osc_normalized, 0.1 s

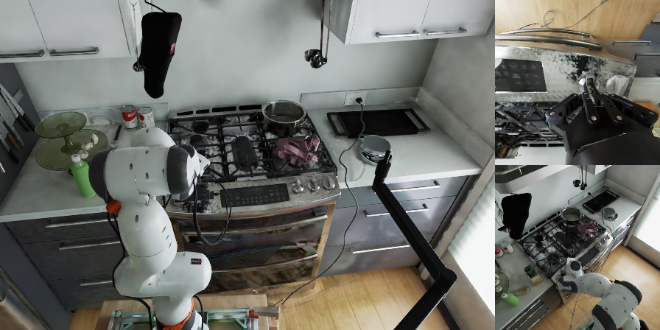R 492 -11 45, 37 4 -93, -11 99 0, 15. Camera -508 -210 1044, 76 -2 -65, -2 -100 0

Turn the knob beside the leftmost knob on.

[0.000, 0.000, 0.000, -0.028, -0.007, 0.072, 1.00]
